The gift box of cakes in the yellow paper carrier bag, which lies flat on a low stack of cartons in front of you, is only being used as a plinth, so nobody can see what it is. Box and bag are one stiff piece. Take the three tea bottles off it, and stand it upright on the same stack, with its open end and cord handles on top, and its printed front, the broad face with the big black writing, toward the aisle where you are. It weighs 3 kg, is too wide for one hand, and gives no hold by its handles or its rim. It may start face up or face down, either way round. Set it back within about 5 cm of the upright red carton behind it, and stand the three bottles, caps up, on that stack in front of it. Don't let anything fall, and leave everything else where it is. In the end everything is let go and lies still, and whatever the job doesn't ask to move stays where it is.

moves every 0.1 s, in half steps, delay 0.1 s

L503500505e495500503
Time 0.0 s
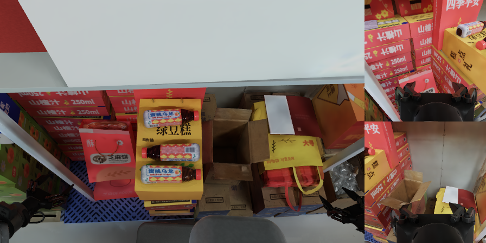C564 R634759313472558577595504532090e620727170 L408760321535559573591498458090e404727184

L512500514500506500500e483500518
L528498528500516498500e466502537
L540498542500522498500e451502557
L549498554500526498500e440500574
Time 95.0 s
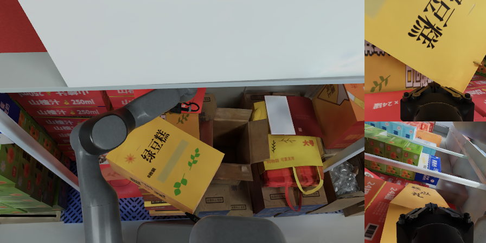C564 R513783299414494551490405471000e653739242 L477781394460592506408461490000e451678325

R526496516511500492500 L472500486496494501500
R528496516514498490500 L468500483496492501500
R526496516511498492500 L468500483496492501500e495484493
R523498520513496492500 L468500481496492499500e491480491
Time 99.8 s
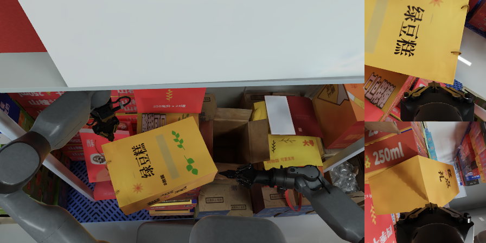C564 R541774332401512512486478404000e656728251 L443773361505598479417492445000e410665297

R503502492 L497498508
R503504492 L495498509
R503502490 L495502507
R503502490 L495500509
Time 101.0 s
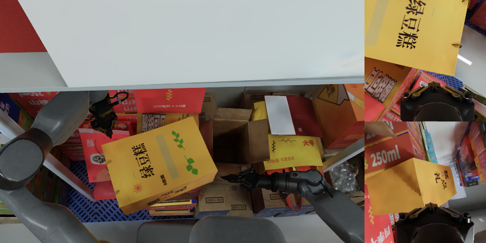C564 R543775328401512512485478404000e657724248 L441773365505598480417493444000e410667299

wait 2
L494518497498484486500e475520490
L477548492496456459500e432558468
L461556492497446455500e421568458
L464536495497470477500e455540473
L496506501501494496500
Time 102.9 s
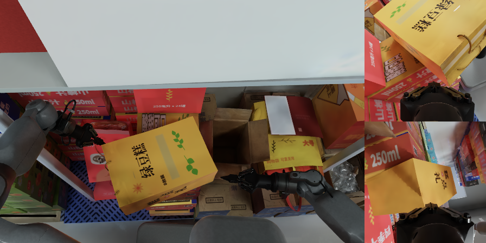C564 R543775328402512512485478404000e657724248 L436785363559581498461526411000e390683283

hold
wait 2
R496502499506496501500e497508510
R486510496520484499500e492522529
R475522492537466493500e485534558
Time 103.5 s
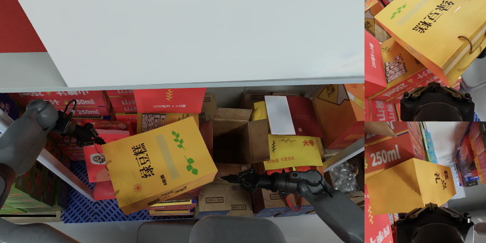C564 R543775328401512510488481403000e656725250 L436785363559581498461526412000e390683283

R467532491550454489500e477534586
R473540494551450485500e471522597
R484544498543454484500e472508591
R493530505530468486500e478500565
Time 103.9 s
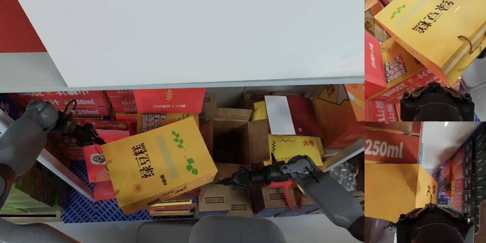C564 R538785324404523482522515404000e652730264 L436785363559581498461526412000e390683283

R497512506513486494500e489498531
R497500504
hold
hold
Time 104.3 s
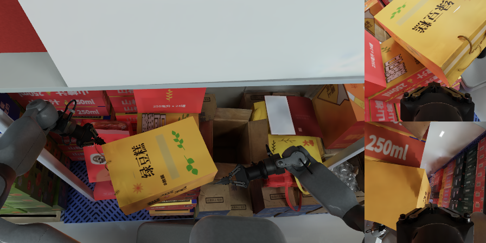C564 R538786325406527477528520406000e650730270 L436785363559581498461526412000e390683283

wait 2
R497500510 L503500490
R493500519 L507500481
R491496521 L509494479
R491492517 L509490483e482520473
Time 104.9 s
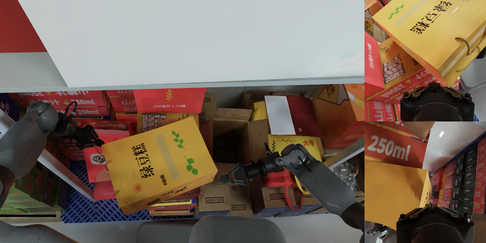C564 R537787327406527477529520406000e650731272 L437785361559581498461526412000e389684281

R494488513 L506488487e482524473
R496486514 L508486489
R496488514 L508494487
R498490514 L506498489
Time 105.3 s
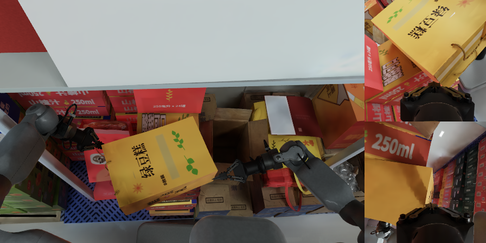C564 R536785329406527477529520406000e649731274 L437783358559581498461526411000e386686277

R498492514 L509502483
R499490520502502498500e495512503 L509502477498504500500e488520484
R500490528e495512503 L508500471496506501500e490520484
R499488532506504501500 L509498469496508501500
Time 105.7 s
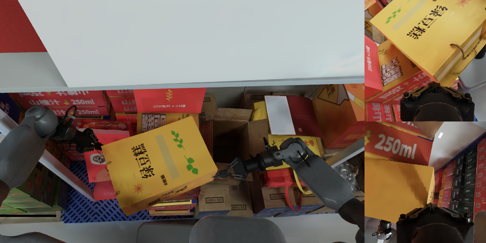C564 R536784331407528476530520407000e648732275 L437783356558582498461526412000e385688274

R501490536508504499500 L509496467496510501500
R502488541508504499500 L509494467496510501500
R501488535506504499500 L508496475496508501500
R499488536506504499500 L508496475496508501500
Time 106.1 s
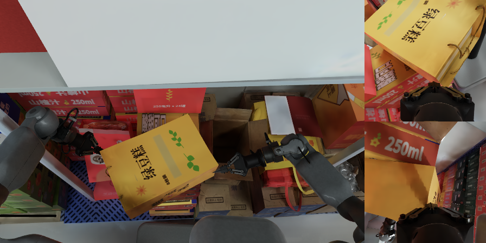C564 R537784335407530478529522407000e647733276 L437783352556583494456523413000e384689272

R500488538508506499500 L504494472495510503500
R500486540508506499500 L504494470495510503500
R500486540506504501500 L504494470495508503500e496506489
R500486542506504501500 L507494469495510503500
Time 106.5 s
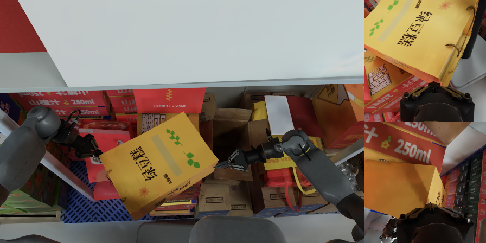C564 R538783341407533481528525407000e646732278 L437782347553584488451519415000e384688271

R498488540506506499500 L508494471498510502500
R496488538508506499500 L510492471498510502500
R494486542508506499500 L511492467496510501500
R494486540506504501500 L511494469496510501500
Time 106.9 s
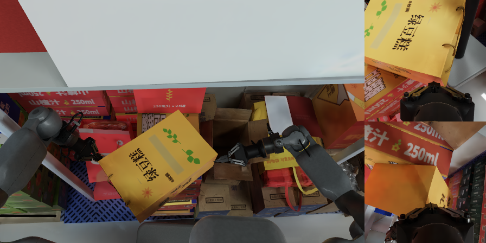C564 R538782346408535484527528408000e645732280 L437781343550585484446516417000e383689270

R494484540506504501500 L511494467496508501500
R494486540506504501500 L511494467496510501500
R494486538506504499500 L511494469496510501500e503486496
R492488537506504499500 L515494468496510499500e503482496
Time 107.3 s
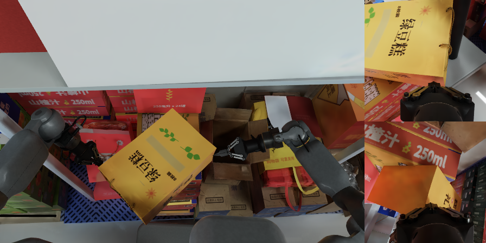C564 R537781352408536486526530408000e643733283 L438780337547586479441513420000e383688268

R490486537506504501500 L517492466496510499500
R489486535506504501500 L517494466496510499500
R487488534506506501500 L519492468498510500500
R487488534504506501500 L519492466498510500500
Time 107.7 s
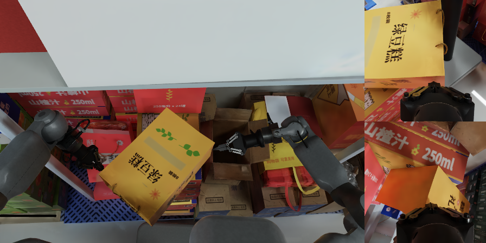C564 R536780358408537490524533409000e642733286 L440779332545586474436511424000e383686268

R487488530 L521492469498510500500e504480499
R487488532504502501500e486512514 L521494469496510499500e508474501
R487488532506504501500e486512512 L521492467496510499500
R485488530506504503500 L521492469496510497500
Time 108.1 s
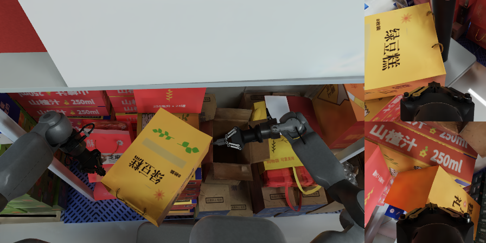C564 R535779363408538492522535409000e640734288 L442778328542586471432509427000e384684267

R486490526 L523492471498510498500
R484492528504504501500 L526492472498510498500e506480499
R484490526 L526492474499508496500e508474501
R482488526 L528492474499508496500
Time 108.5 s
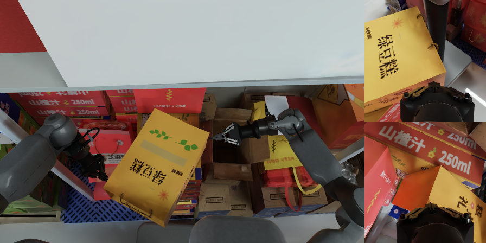C564 R533779368408538495520537409000e638735290 L444777322540586467427507432000e384682267

R482488528504502503500 L528490472499508496500
R482490526504504503500 L528490474499508496500
R482490524 L528490474499508496500
R482490526504504501500 L528492474499508496500e506482501
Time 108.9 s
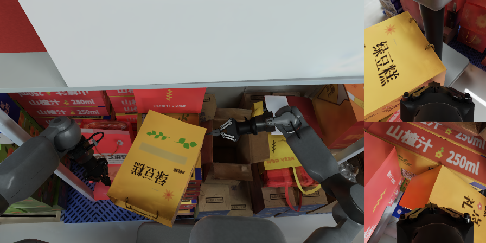C564 R531778372407538497518538409000e636735293 L447776318539585464424507435000e385679267

R482490526 L530492474499508496500e508478501
R483490522 L532490478499506494500
R481490521502502502500 L535490479499504492500
R479492519 L535490481499504490500
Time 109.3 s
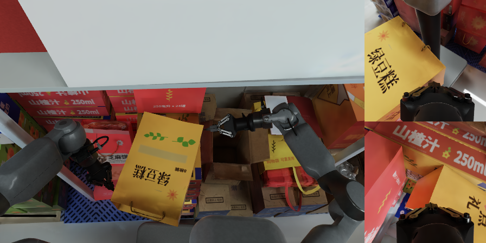C564 R528777377407538499517539410000e634735295 L451776314538584462422507438000e386677267

R479492519504504503500 L537490481499504490500
R477490521 L539488482501504490500
R477490517 L539488484501504490500
R475490519502502502500 L541488484501502490500e502494498
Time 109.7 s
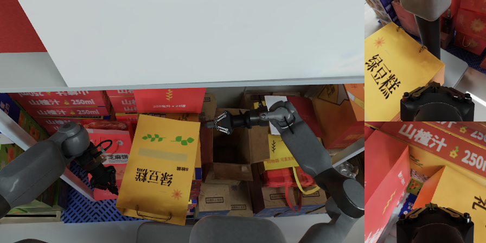C564 R525776380407537502515541410000e632736297 L455775311539583460420510441000e386677266

R477490521e484512510 L541488484499502490500e502494500
R477492517502502502500 L539486484499504490500
R477492517502502502500 L537486483499504490500
R481498519502504500500 L539488482499504490500
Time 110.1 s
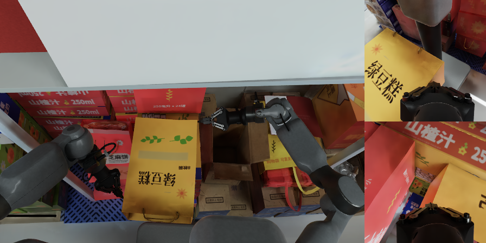C564 R521775384407536503513542410000e629737300 L460774307541581459419512443000e386677266

R483496520 L539488484499502490500
R497496518 L524492487501502490500
R510500518 L509496491501500492500
R512500512502502502500 L503498494
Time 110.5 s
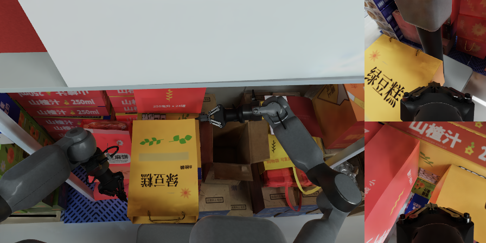C564 R519775387407536505512542410000e627737301 L463774305544579458418515444000e385678266

R507498507502502502525 L497496495500500498525
R508500503500500500525 L490494499500502498525
R510500501500500500521 L488494500500500498521
R508498503500500500507 L495492505501498496508
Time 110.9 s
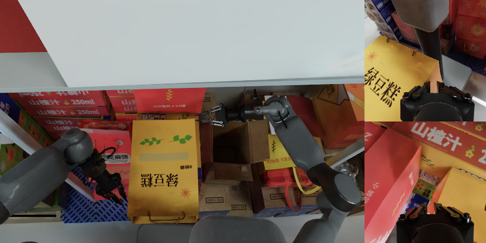C564 R521775388407536505511543410021e627737301 L461774304544579457418515445020e384679264

R508496501 L493492505
R508496503 L493494503
R508496503502502500532 L490496502502500500532
R508498503502502500532 L490496502502500500532
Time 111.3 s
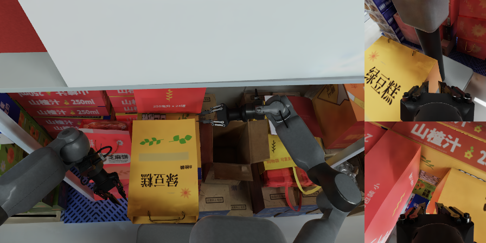C564 R522775388407536505511543410028e627737301 L459773304545578457419516444029e384681262

R506498501500500500523 L491496503500500500523
R504500499500500500507 L499494504501498496507
R504498501e499510496 L499494504
R504496501e499510496 L498494502e503490494
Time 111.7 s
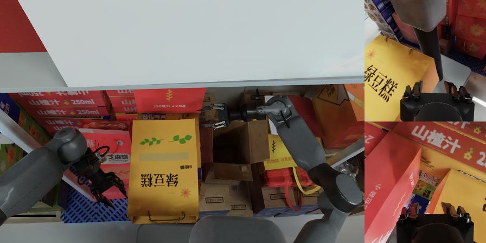C564 R523775388407536506511543410055e627737301 L457773304545579457419516444055e383681261

R504498501 L494494501e505486497
L491496503
R504500501 L490496502
R504500501 L490496502
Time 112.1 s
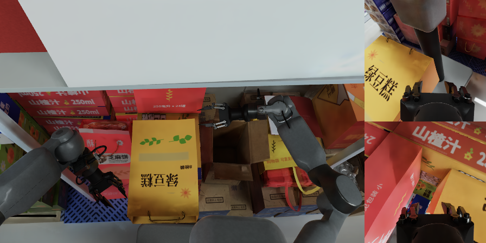C564 R524775389407536506511543410056e627738300 L456772305546578458419517444056e383680260

R506500501 L491496503
R504500501 L494498501
L496498501
Le502492500
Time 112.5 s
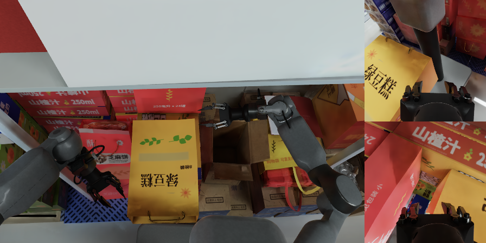C564 R524775389407536506511543410056e627738300 L454771305545578458419517444056e383680259

Le504492501
hold
hold
hold
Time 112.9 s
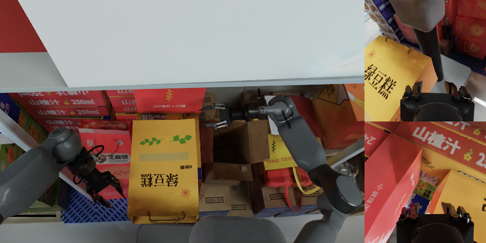C564 R525775389407536506511543410056e628739299 L454771305546578458419517444056e383679259

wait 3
R503502494497500504500e503504494
R506510477493502509500e513512480
R511524451485504516500e528520460
R517532426478508523500e544526438
R526540407472510528500e555526417
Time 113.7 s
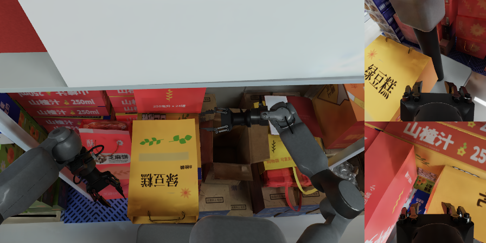C564 R526776381403525506503536407056e633741292 L454771305546578458419517444056e383679259

R537540390465514531500e561522400
R544538383458518534500e565510386
R553532378452524535500e565494378
R558530381446528534500e563476376
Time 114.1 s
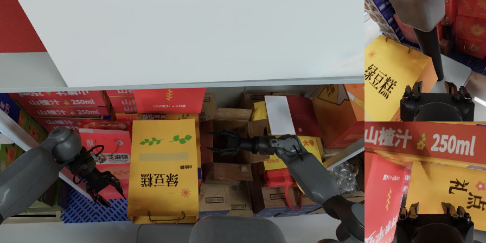C564 R532780363401504514487513402056e642744276 L454771305546578458419517444056e383679259

R564528386445530532500e558458381
R566528397443532528500e548444392
R567530407442534524500e543430403
R563530418442534520500e534422420
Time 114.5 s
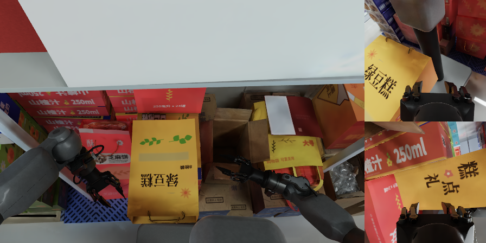C564 R546783343409490541464466413056e653734253 L454771305546578458419517444056e383679259

R558534426445532516500e525418439
R550534435450528511500e519422456
R542534446459524506500e513432470
R533524458469518503500e507448481
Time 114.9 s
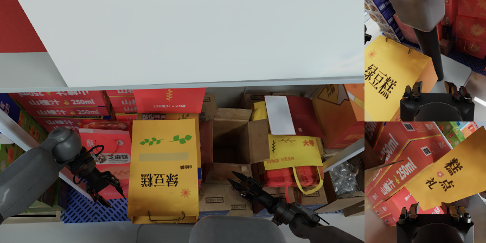C564 R556788333420498560454439436056e657722243 L454771305546578458419517444056e383679259

R517518470481510503500e503468490
R504508484492504501500e501486496
R499502494
hold
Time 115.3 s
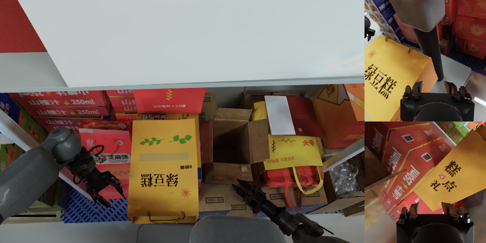C564 R560791329424504565451431446056e658716241 L454771305546578458419517444056e383679259

hold
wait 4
R494506497495498503500e500510502
R477522491485498516500e497534506
R456540483475498533500e490570513
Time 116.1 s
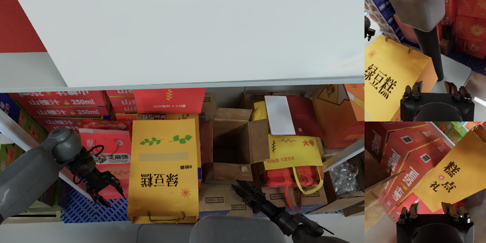C564 R559792328424504565453429448056e658718242 L454771305546578458419517444056e383679259

R431554474462494549500e481604521
R411550473456494564500e468626526
R400538477454494576500e453640529
R396526480453494584500e436646533
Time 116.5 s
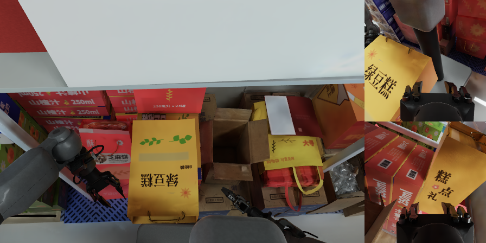C564 R546800324422492563486405471056e653736245 L454771305546578458419517444056e383679259

R402516491455498586500e424640533
R411512499457502583500e414628534
R426510505462504575500e412612531
R442510510470504564500e417590526
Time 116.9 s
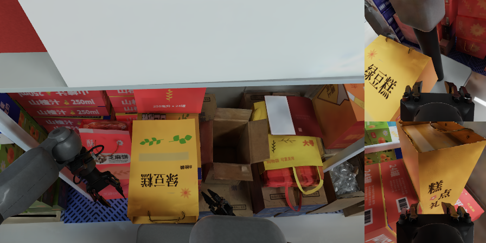C564 R529803323437468571549413504056e638763251 L454771305546578458419517444056e383679259

R456512510479504547500e430568520
R471510508488504528500e454542513
R486504502494502511500e479518507
R494500501
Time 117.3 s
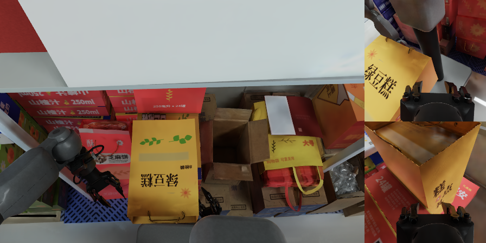C564 R524805324447462576567427511056e629773254 L454771305546578458419517444056e383679259

hold
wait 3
L499508504502498502500e501500504
L495528519503494505500e502500512
L489554535505488505500e503504523
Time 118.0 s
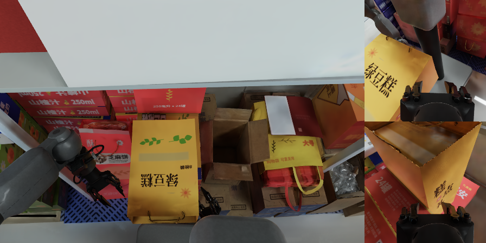C564 R523805325447462576568427511056e628773255 L454772306545579460419517443056e384679260

L479578547507484507500e505508533
L470596554509484509500e506510541
L463608557512486512500e507514546
L459614555514488512500e507520546
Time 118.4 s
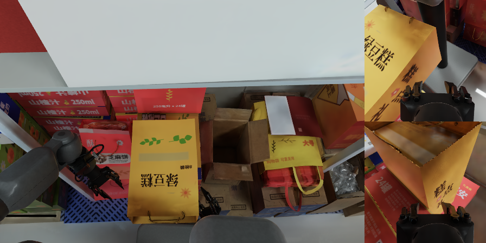C564 R523805325447462576568427511056e628773255 L449789317545584470425517437056e385681266

L461612547515492510500e508522544
L462604537513494508500e506524541
L466588525511498506500e507522533
L473568516510500503500e504518525
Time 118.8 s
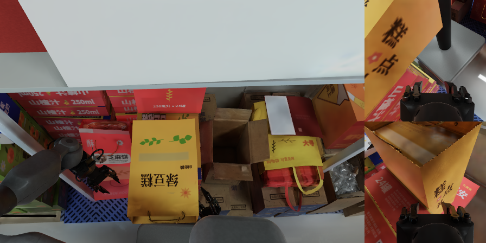C564 R523805325447462576568427511056e628773255 L442810327540590483427520435056e386684274

L485542508506500503500e504512515
L494518501e501506506
hold
hold
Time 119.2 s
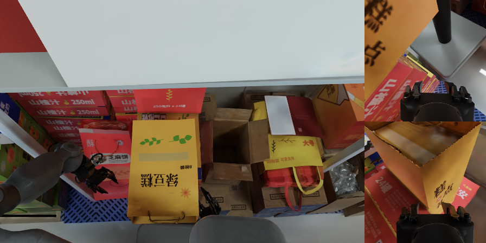C564 R523805325447462576568427511056e628773255 L439817328539591486426521436056e386687277

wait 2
L500502502e498502498
L501506504503496494500e492510487
L501510506508488487500e482522469
L501516506513482480500e473536449
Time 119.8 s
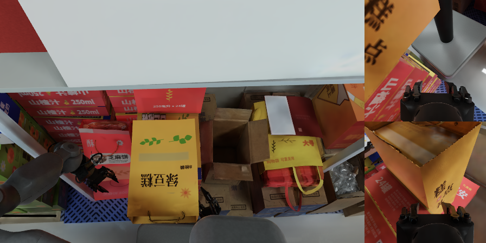C564 R523805325447462576568427511056e628773255 L440818329542590488428525435056e385689275

L502518510516478476500e469548435
L506520513518474472500e469560425
L508520513523470469500e473570411
L509520507523466465500e479580400
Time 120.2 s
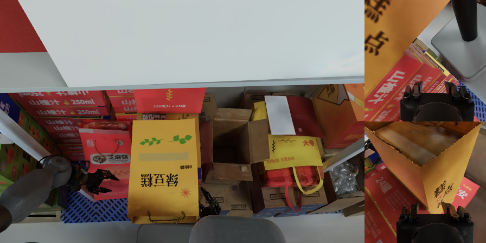C564 R523805325447462576568427511056e628773255 L441821332557581508446545429056e380699262

L513514506526464461500e488590393
L518508505528462460500e499598387
L515506496529460458500e512604378
L531500497531462456500e527612385
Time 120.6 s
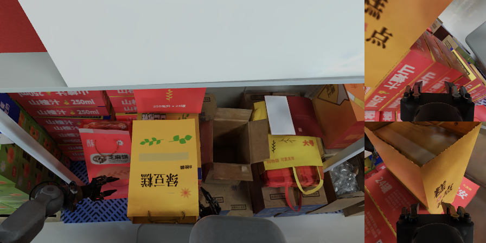C564 R523805325447462576568427511056e628773255 L443823334571559539480570432056e378716241

L531490495531462456500e541606389
L534482489531462456500e554604393
L535476483531462458500e567598401
L537470481531464458500e576592410
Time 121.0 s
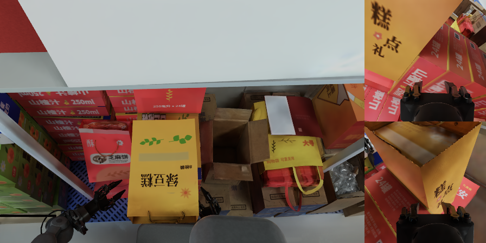C564 R523805325447462576568427511056e628773255 L450820332569524568521584450056e387738219

L539466480528466460500e583586421
L537462479526468461500e587576430
L535460479525470465500e586566440
L531462480523474469500e582556454
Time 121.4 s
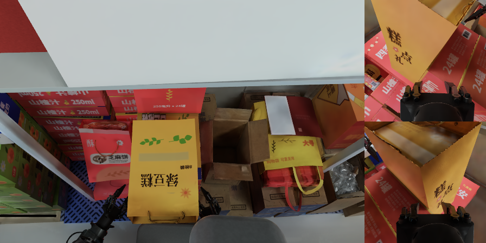C564 R523805325447462576568427511056e628773255 L457813327553490584553582476056e403754203

L527466482518478474500e574546463
L522472485515482478500e561534473
L516478488513486484500e545526482
L511488496507492491500e528516490
